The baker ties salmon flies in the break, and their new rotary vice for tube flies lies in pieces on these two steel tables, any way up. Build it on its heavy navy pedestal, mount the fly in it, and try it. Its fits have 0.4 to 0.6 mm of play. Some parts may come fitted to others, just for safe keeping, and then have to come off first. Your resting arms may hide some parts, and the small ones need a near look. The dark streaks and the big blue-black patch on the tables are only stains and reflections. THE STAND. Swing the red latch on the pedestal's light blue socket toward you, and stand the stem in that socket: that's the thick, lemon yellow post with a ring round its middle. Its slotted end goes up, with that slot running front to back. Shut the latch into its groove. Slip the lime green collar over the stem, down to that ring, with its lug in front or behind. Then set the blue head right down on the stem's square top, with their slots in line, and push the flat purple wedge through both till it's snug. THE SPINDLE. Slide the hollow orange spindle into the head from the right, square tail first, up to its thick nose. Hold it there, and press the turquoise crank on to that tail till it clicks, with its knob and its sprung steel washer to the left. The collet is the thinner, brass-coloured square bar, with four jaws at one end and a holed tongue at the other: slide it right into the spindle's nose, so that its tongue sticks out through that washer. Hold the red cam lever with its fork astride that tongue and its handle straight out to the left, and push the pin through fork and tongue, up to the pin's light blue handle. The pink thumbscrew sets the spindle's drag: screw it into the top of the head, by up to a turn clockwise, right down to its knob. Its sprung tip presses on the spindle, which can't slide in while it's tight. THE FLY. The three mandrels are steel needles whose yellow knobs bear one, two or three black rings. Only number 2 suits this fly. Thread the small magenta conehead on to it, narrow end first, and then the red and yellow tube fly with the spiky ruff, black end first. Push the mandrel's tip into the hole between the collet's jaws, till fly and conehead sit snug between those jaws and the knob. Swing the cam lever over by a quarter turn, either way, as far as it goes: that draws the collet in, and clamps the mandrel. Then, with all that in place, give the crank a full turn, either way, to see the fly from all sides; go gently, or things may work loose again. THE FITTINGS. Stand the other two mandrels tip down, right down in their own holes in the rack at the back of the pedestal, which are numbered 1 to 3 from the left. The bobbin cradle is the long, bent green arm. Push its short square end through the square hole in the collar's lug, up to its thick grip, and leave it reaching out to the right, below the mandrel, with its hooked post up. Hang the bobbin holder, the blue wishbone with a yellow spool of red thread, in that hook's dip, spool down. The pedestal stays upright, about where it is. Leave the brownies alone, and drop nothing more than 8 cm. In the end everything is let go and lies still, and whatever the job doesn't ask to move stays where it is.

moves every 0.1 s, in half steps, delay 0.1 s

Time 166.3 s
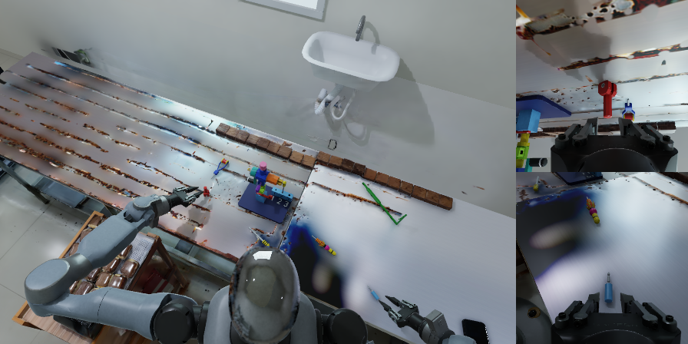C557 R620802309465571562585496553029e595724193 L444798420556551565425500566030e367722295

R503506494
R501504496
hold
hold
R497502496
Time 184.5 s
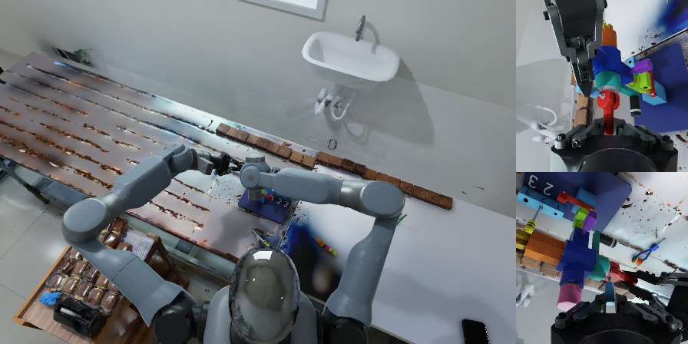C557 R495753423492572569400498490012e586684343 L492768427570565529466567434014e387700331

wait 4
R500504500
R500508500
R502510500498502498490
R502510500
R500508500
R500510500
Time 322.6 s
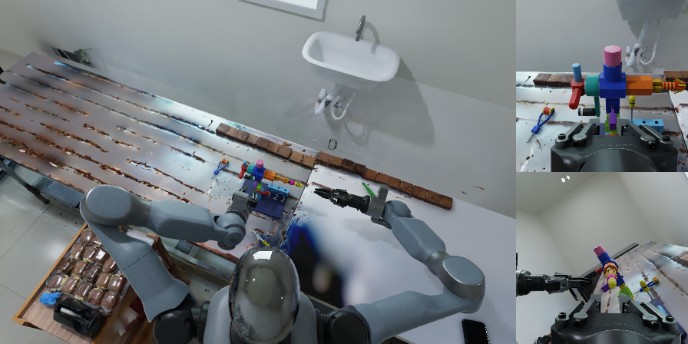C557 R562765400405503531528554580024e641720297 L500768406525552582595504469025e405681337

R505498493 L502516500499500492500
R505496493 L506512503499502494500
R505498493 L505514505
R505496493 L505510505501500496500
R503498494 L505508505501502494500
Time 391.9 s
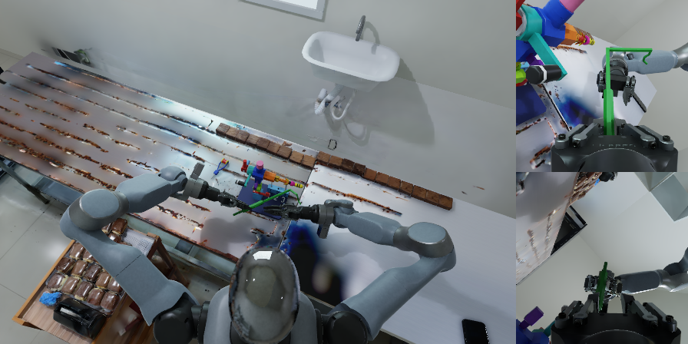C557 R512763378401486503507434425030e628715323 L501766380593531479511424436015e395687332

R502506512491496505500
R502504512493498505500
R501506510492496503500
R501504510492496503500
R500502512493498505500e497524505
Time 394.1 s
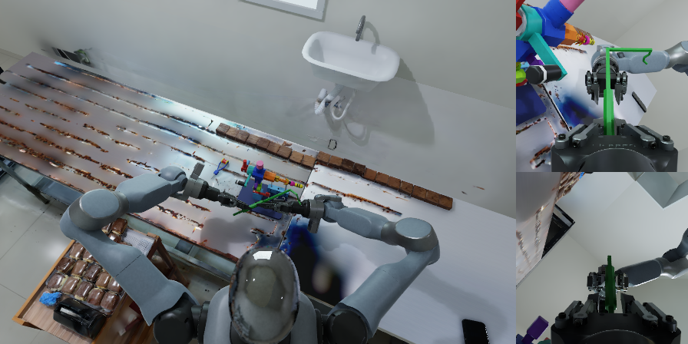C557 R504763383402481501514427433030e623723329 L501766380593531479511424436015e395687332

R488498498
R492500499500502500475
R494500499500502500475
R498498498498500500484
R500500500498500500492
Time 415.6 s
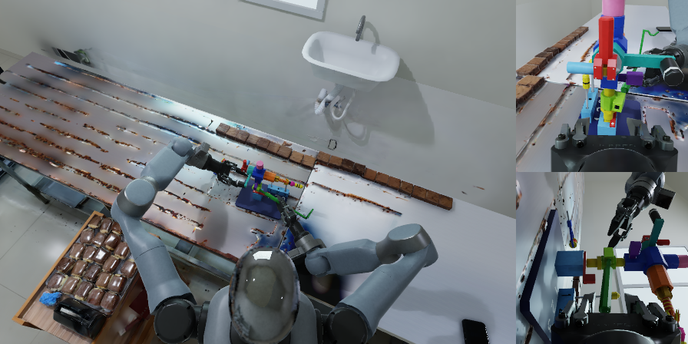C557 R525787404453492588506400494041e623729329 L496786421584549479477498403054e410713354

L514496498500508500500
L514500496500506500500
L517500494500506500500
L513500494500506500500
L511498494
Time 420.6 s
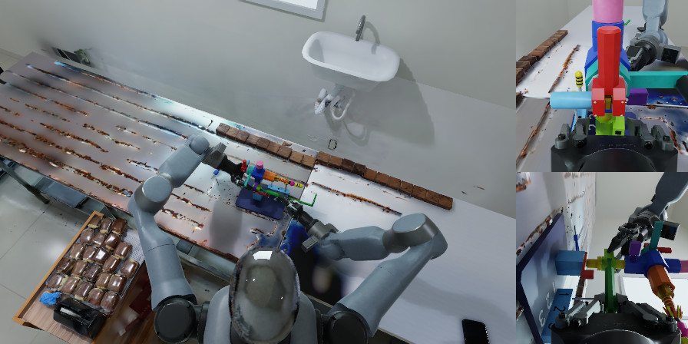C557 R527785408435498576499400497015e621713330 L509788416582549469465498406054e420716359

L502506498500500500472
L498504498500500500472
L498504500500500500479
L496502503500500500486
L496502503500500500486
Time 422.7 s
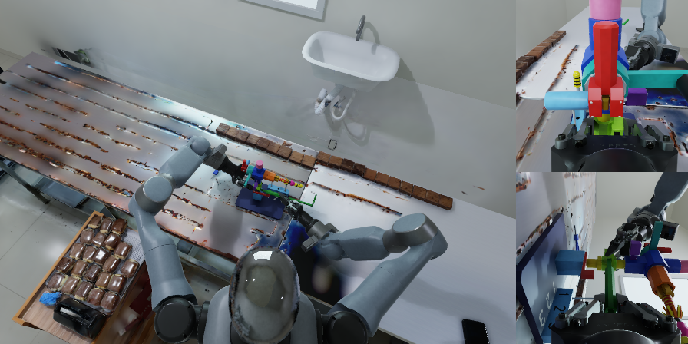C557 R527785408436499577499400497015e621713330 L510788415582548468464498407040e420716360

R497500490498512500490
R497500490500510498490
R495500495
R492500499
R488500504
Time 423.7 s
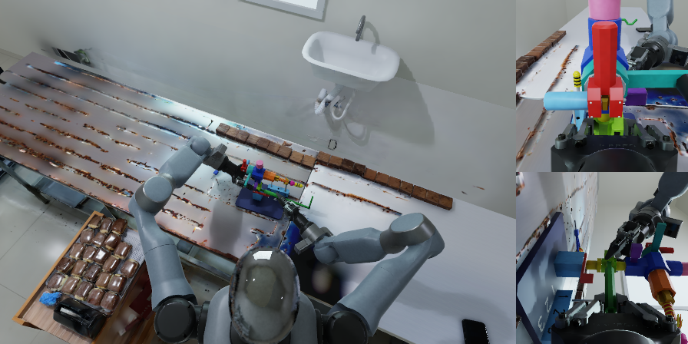C557 R525785407442500581498400498015e620714331 L510788415582548468465498407040e420716360

R494500501
hold
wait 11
R494500503
R488500504
R486500504
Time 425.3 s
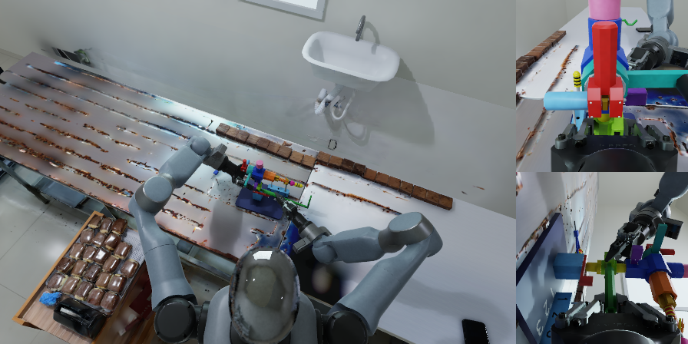C557 R523785408441499581498400498015e620715332 L510788415582548468465498407040e420716360

R488500504
R494500503
R494500503
R492500503
R492500503
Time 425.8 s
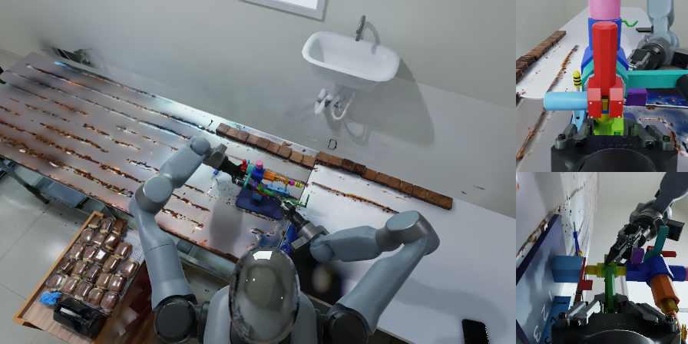C557 R521785409441499581498400498015e618715334 L510788415582548468464498407040e420716360

R492500503
R494500503
R496500503
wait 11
R496500503
R494500503
R494500503
R494500503
R494500503
R494500503
R494500503
R494500503
R494500503
R494500501
R494500501
R494500501
R494500501
R494500501
R494500503
R492500503
R492500501498502500490
R492500501
R492498501
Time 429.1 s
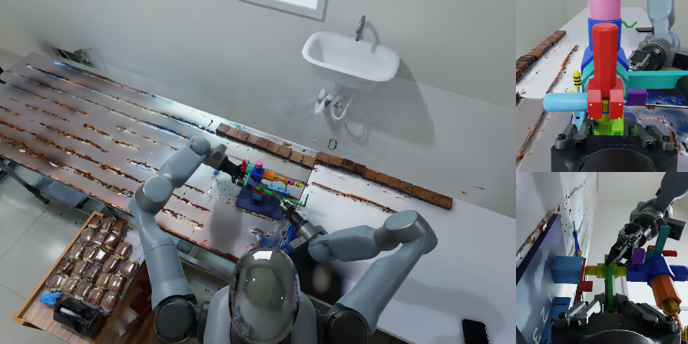C557 R520785409443499582498400498015e618716334 L509788415582548468464498407040e420716360

R492498501
R492500501
R492500501
R492500501
R492498501
R492498501
R492500501
R492500501
R492500501
R492498501
R492498501
R492500501 L500502502500498502514
R492500501 L500502502500498502512
R494500503500494500490 L487492506500500500510
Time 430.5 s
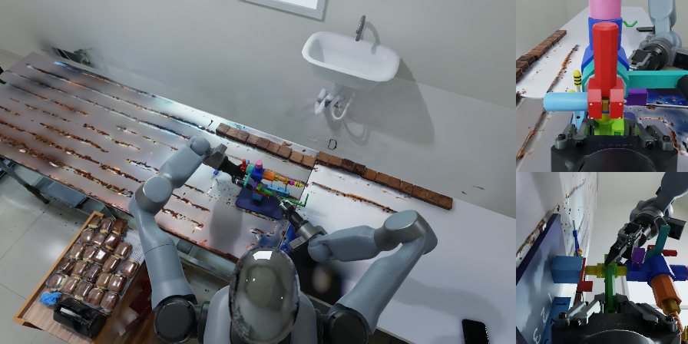C557 R520785410443499582498400498015e618716334 L509789416582549469465498406046e420716360

R499502506500490502490 L475480506
R501502508501488504490 L468476515
R503502508503490504490 L467476513
R501502506502494502532 L483482506
R498500502500498500532 L496490503
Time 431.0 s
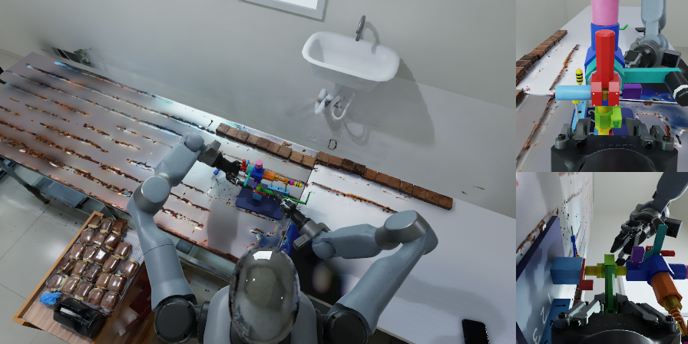C557 R521785411437497577501400497019e618716334 L502785418581549469465498406052e419716359

R500500502500500498525 L504494499
R504502501498500498508 L504494497
R504504499 L504494497
L502496498
hold
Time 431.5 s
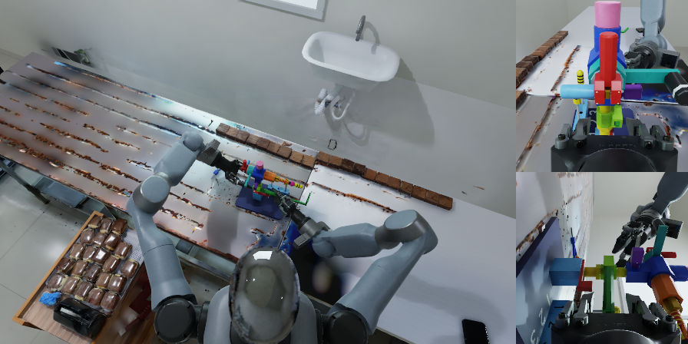C557 R521785411436497577501400497045e618716334 L503785418582549469465498406052e418716359

R500502482 L479498509500492498481
R497502464 L458498518500482498481
R493502452 L443510526500470498486
R493502452 L448520521500464498500
R505502449 L450528515500462498500
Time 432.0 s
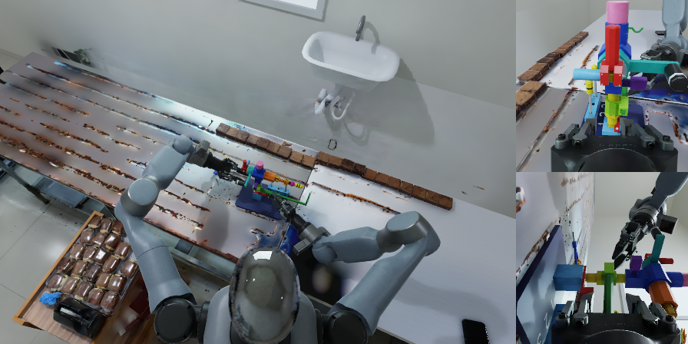C557 R520786404437497577500400497045e619716333 L495785424587547483481499402034e410714354

R517500447 L451526513500464498500
R523498448 L453524513498464498500
R523494448 L453524513498464498500
R523496446e531502463 L451524513500464498500e442508447
R523496448e531502461 L454526515500462498500e446514447
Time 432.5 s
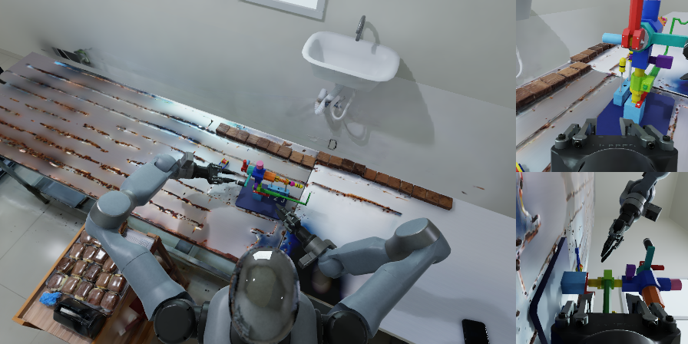C557 R525785391436498577500400497045e624715327 L481791430588545515517500401033e394712342

R525498448 L454524516499462496500
R523496448 L457526512499464496500
R523496448 L454524516499462496500
R523494450 L454524515499462496500
R525494450 L454524515499464496500
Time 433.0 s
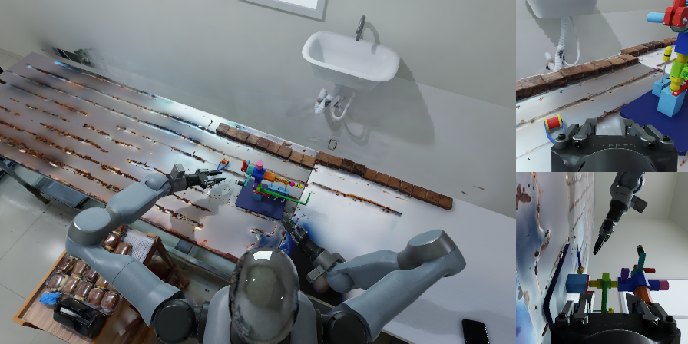C557 R531785378436498577500400497045e631715317 L468797438578543546551499414033e383715330

R523494450 L454524515499464496500
R514498470e519506465 L475518506498478498500
R513498474e519508463 L480518503498482498500
R514496472 L474514514500478498500
R514498470 L471518510500478498500
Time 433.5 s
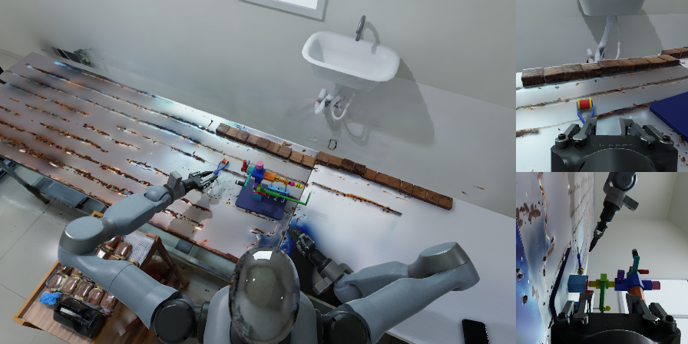C557 R536784368437498577500400498045e636714308 L457801443563541566573498431033e379717325

R507496481 L484512504500486498500
R506498485 L493510505500492498500
R508496485 L495508509500494500500
R508498485e512506470 L495508509500494500500
R506496487e512508470 L497506508500494500500
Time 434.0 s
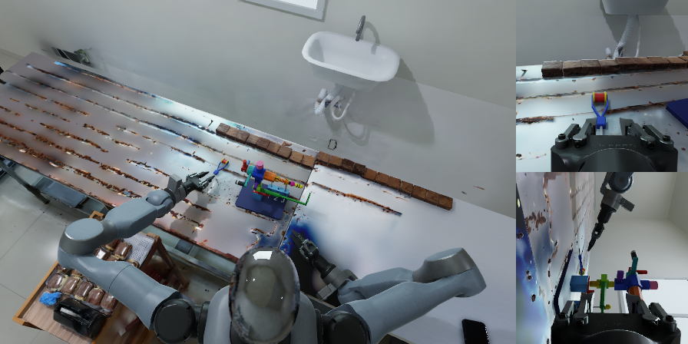C557 R538784364436498577500400498045e638713304 L455803445558541571578497438033e378718324

R505498491 L497508506
R503498492 L501506506500496500500
R503498490 L497506506
R505498489 L499506504500496500500
R503498492 L497504505
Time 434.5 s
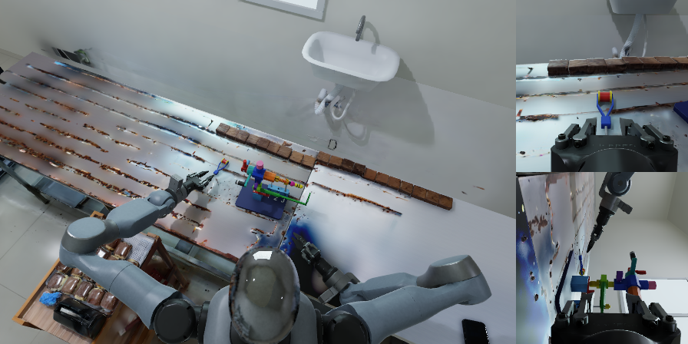C557 R539784361437498577500400498045e639713300 L454805446555541573580497441033e379719325

R501498496e506506485
Re506506487
hold
hold
hold
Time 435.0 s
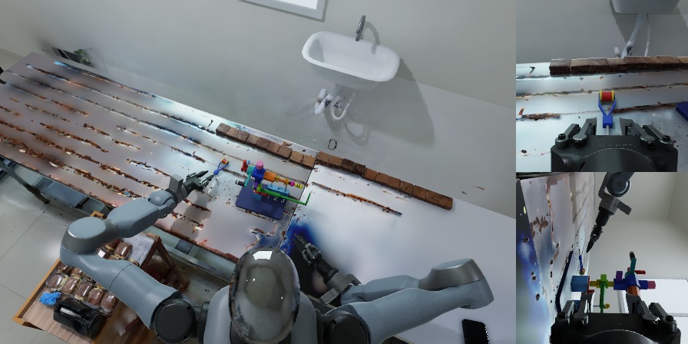C557 R540784360437498577501400498045e640714298 L453805447554541573581497441033e380719326

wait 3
L507518509
L512532514
L510538515
L502524512
L504514514
L506508515
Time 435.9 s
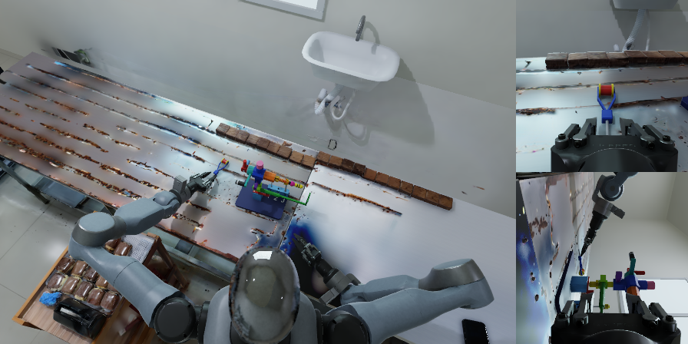C557 R540784360436498577501400498045e640714298 L456811450555541573581497441033e383721331

L508508515
L506506511
L505506509
L503504510
L503504508
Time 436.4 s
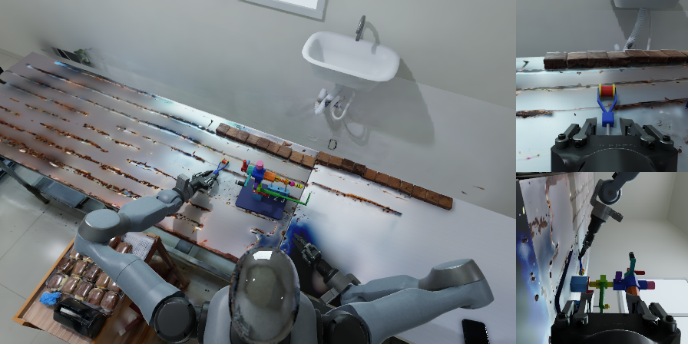C557 R540784360436498577501400498045e640714298 L458813453554541573581497441033e385722334

L503504508
L505504507
L503502504500498498473
L500500502500498498473
L498502500500500500481
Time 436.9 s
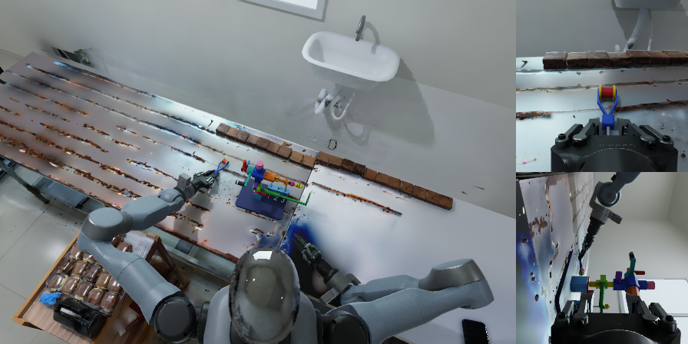C557 R540784360436498577501400498045e640714298 L459813454554541574581497442017e386723336

L498502498500500502491
L498502498500500502491
L500502498500500500491
hold
hold
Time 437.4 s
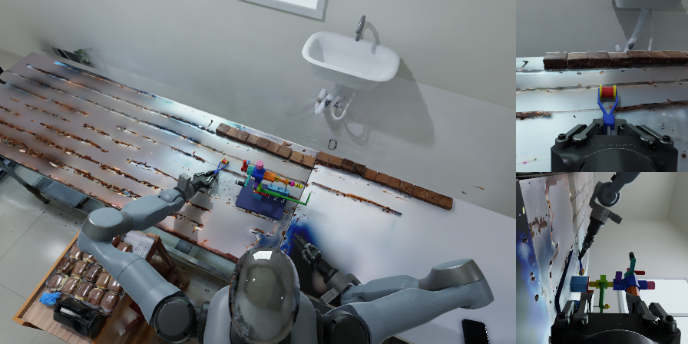C557 R540784360436498577501400498045e640714298 L459813454554541574581497442017e386722335

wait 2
L500454498
L501406496500502500490
L512370496506508499490
L520370487508514499490
L519376479508516499490
L519376479508516499490
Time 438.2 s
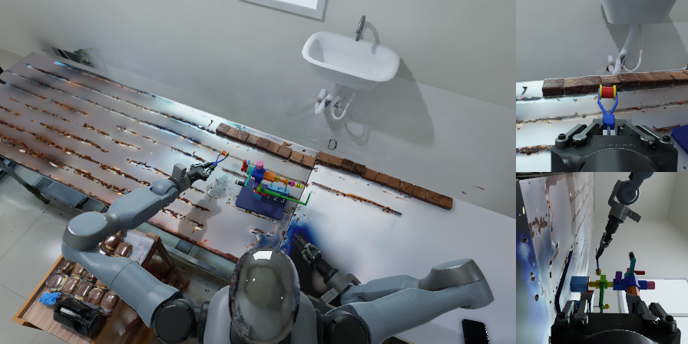C557 R540784360436498577501400498045e640714298 L460791451558540571578498437017e380715327

L522376481508516501490
L522374481508518501490e480490460
L525376476510522501490e483494466
L525380474514524500490
L532398469514530502490
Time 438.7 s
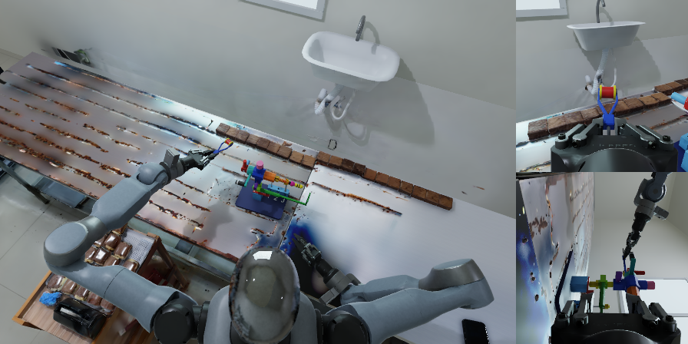C557 R540784360436498577501400498045e640714298 L465762444570536562565504424017e376710317

L536410469517534504490
L536430471517534506490
L538440470519534505490
L538454468519534505490
L540460468517534506490
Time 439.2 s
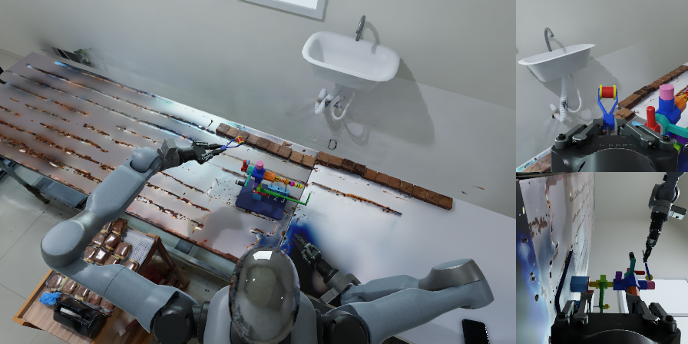C557 R540784360436498577501400498045e640714298 L475744434585532542538517409017e377707318

L540466470517534508490
L541470472517534510490
L540478470517532510490
L542480470519532509490
L542486468520532511490
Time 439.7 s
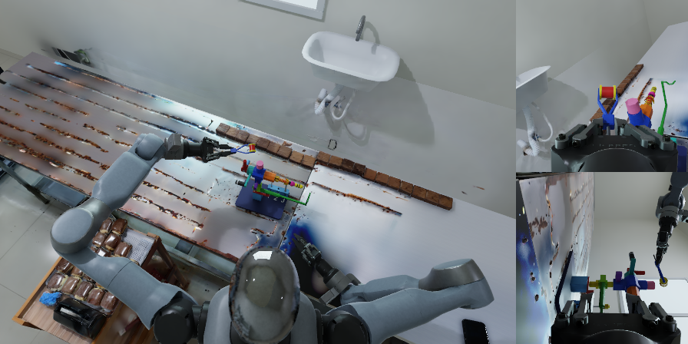C557 R540784360436498577501400498045e640714298 L486738424592534519507534406017e382702325

L542486470520532513490
L544488468520532513490
L544488468520530513490e528490530
L542492470518528512490e526492527
L539492474516524510490
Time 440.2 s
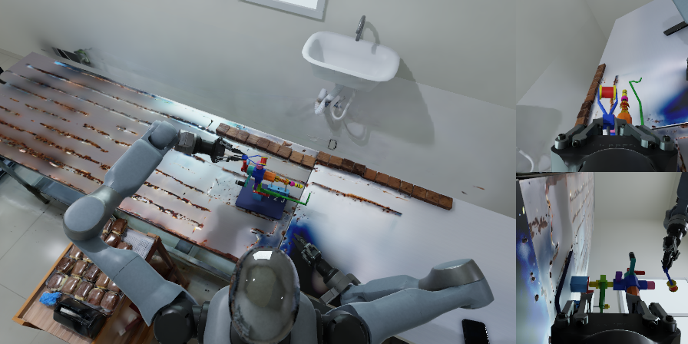C557 R540784360436498577501400498045e640714298 L497736415590544499476548416017e389699332

L530498480514518510490
L515494490509510505490
L515492492506508503490
L515496492507508505490
L518494487509510505490
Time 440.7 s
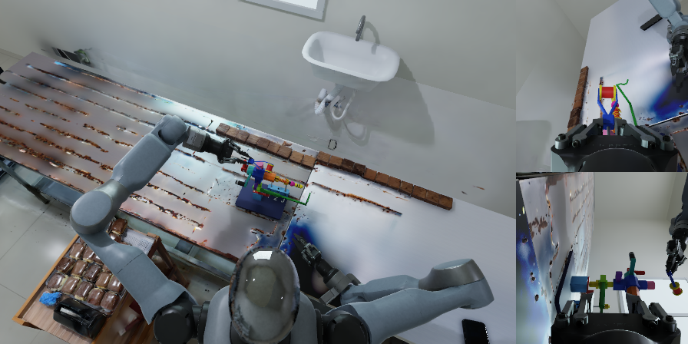C557 R540784360436498577501400498045e640714298 L502737411586550492462552424017e393697336

L515492490506508503490
L513496492505506503490
L511496492506506503490
L509494493506506503490
L511494492504506501490
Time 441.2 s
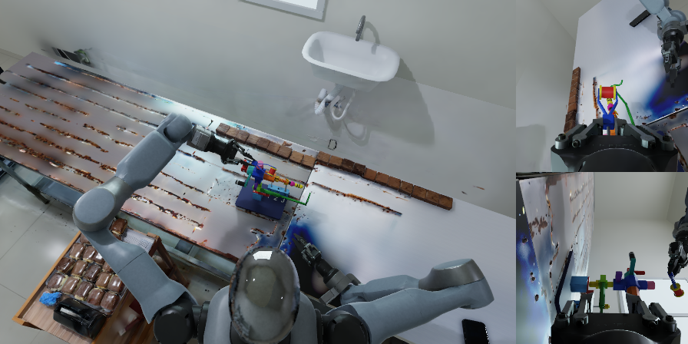C557 R540784360436498577501400498045e640714298 L504737409584553489456555429017e395695337

L513496492504506501490
L508496497
L504496499
L502494500
L502494500
L502494500
L502496500
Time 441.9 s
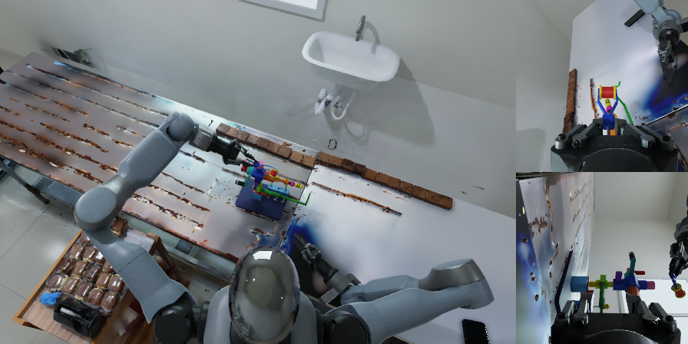C557 R540784360436498577501400498045e640714298 L506737408583555488454555431017e397694338

hold
L518500485509510507490
L537502473516522514490
L544500466518524516490
L533504473516518514490
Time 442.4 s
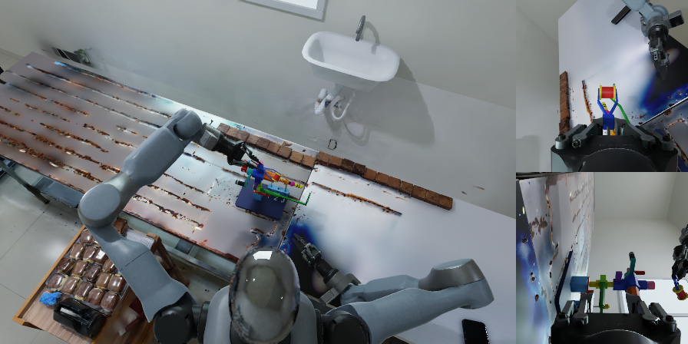C557 R540784360436498577501400498045e640714298 L510737404578561485444557440017e400692339

L529504474516516512490
L536504471516518514490e522492511
L544504466521520517490e528488514
L549508461523522519490
L551510459523524521490
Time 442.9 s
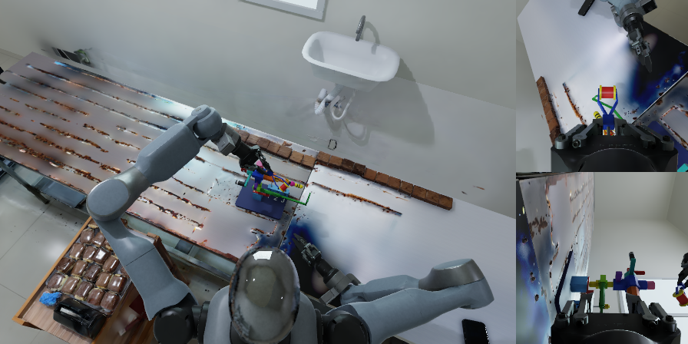C557 R540784360436498577501400498045e640714298 L518739398566574484427556461017e407687342

L549506459525524521490
L549508461527522520490
L549508461527520520490
L549510459525518523490e547470504
L547512461527518522490e549470503
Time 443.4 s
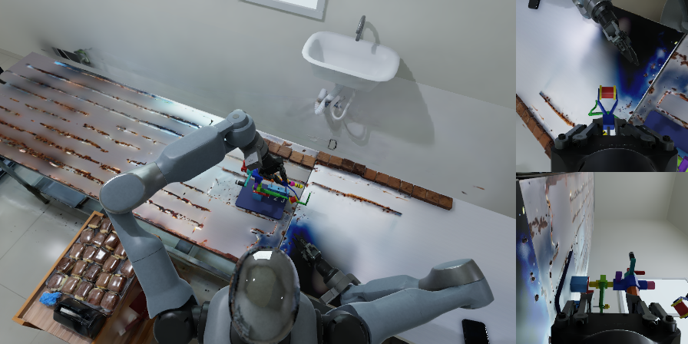C557 R540783360436498577501400498045e640714298 L530741389547588493412546488017e419677343

L547514461527518520490
L547514463527518520490
L546514465529516522490
L544516468531514522490
L541520472531514522490
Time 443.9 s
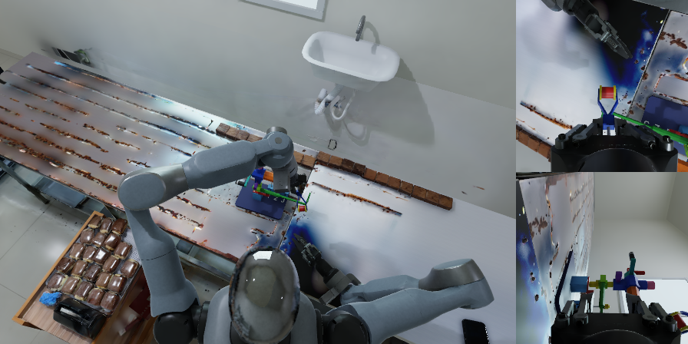C557 R540783360436498577501400498045e640714298 L542745381529595511405528512017e433668342

L537524475531514522490
L528528484529512518490e552488497
L519530493524510515490e541500504
L509540505522508513490
L503542510522506513490
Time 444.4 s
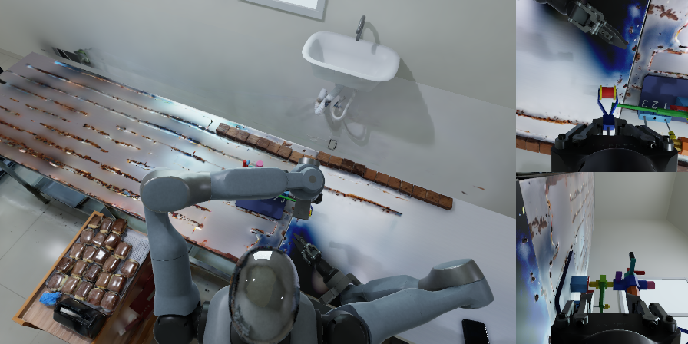C557 R540783360436498577501400498045e640714298 L549751379516593534404507526017e447663339

L499534508518504512490
L501526508511504507490e515520520
L502520512506502503490e504528528
L501522508502500502490
L503514508504502501490
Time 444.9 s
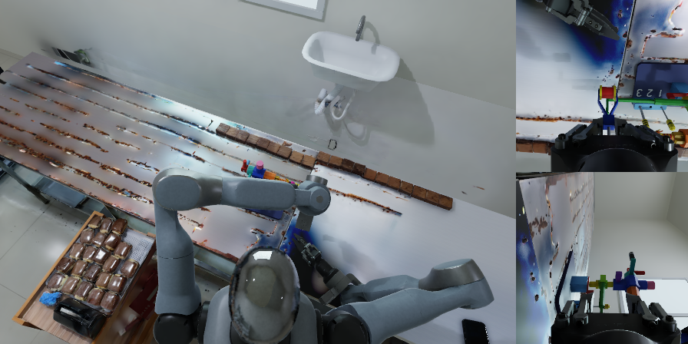C557 R540783360436498577501400498045e640714298 L550758382511589545405497530017e453665342

L503512506
L501514506502500502490e504518518
L501512506e505522520
L503514504502500502490
L503510506
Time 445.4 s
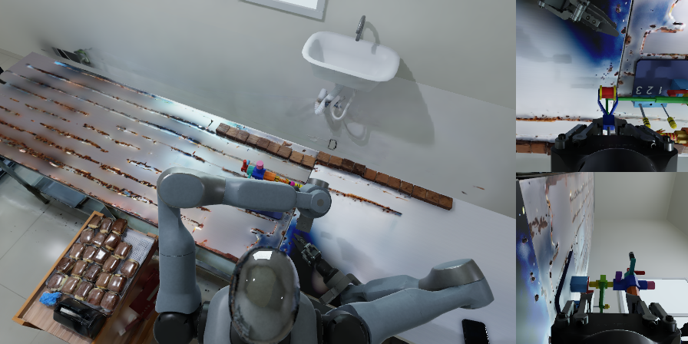C557 R540783360436498577501400498045e640714298 L550760384511588547405495531017e454668344

L501508504
L498504502
Le497510508
Le497510508
hold
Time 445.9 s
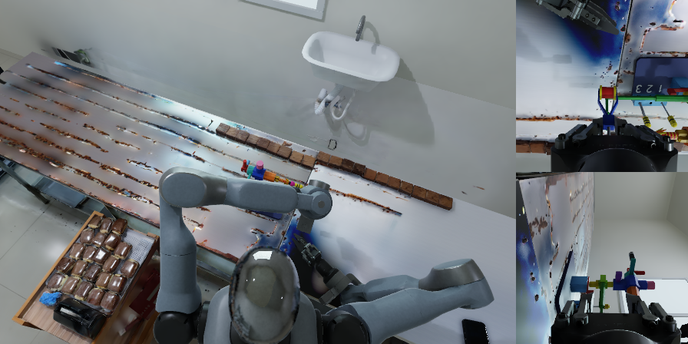C557 R540783360436498577501400498045e640714298 L550761384510587548405494531017e455669345

hold
hold
L501502510
L503504520
L506508527
L510512527
